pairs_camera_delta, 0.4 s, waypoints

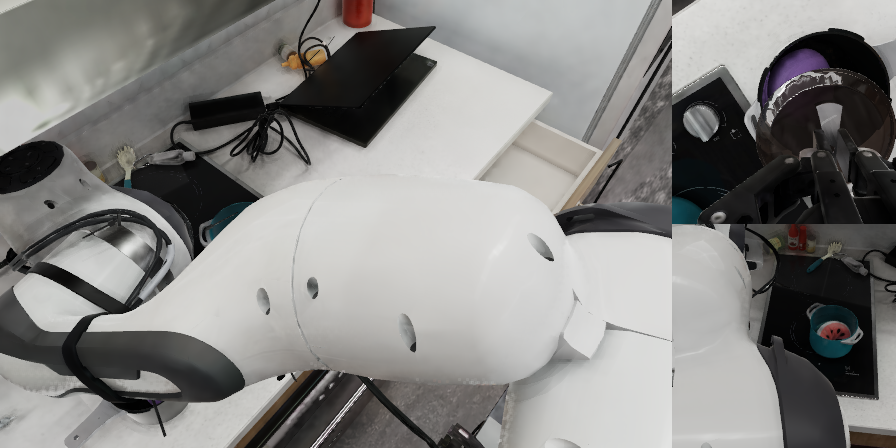R -275 164 679, -4 62 78, -94 24 -24, 12. Camera 767, 0 -60 -80

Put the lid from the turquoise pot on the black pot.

position x=+6 y=+13 z=-15 rotation rx=+1.0 ry=+2.6 rz=+0.0 grip=-12
